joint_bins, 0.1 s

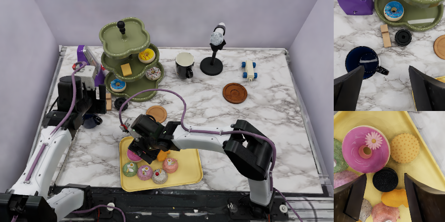R joints 63 111 75 -22 1 0, 203 90 37, 24 45 -86, 89 -47 0, 62. L joints -5 62 51 -22 1 0, 330 279 191, 82 -7 -57, -8 -100 0, 74. Camera -165 16 955, 51 0 -86, 1 -100 0

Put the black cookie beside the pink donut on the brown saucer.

128 128 128 128 128 128 183 128 128 128 128 128 128 223
